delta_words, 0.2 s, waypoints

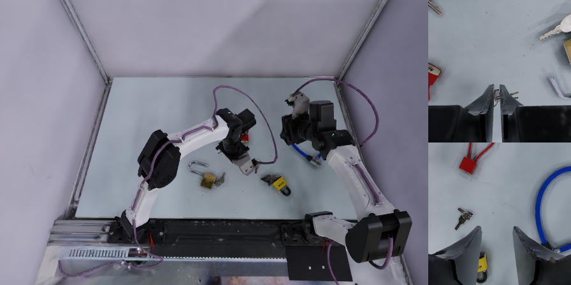R 253 771 495, -33 65 68, 91 2 42, 36. L 54 889 474, 16 99 -5, -78 10 -61, 5. Camera 966, 0 86 51, 100 0 0

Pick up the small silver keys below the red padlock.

R left 22 up 42 near 24 tipaway 7 ccw 3 tipleft 17 close 1 L right 5 up 82 near 17 tipnear 6 ccw 17 tipright 14 close 5
